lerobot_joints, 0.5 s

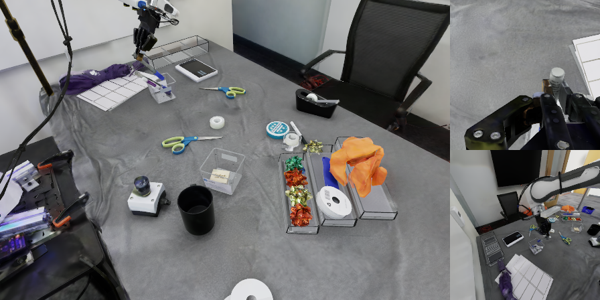R joints 13 47 13 -66 2 81 18, 548 257 211, -55 -4 -83, -7 100 0, 13. Camera 265 -721 617, 40 62 -68, 82 -58 -5
{"j1.pos": 12.9, "j2.pos": 47.0, "j3.pos": 12.5, "j4.pos": -66.0, "j5.pos": 1.5, "j6.pos": 80.6, "j7.pos": 18.4, "grip.pos": 15}

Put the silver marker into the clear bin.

{"j1.pos": 13.2, "j2.pos": 54.3, "j3.pos": 11.7, "j4.pos": -64.1, "j5.pos": 0.4, "j6.pos": 86.4, "j7.pos": 17.3, "grip.pos": 1}
